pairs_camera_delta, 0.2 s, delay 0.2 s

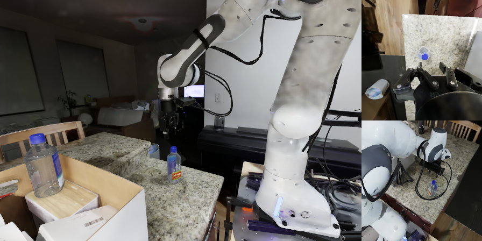R -49 69 689, 3 97 23, -43 22 -87, 60. Camera 478, -2 -97 -24

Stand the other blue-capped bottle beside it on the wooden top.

position x=+14 y=+9 z=+7 rotation rx=+0.9 ry=+0.1 rz=+1.8
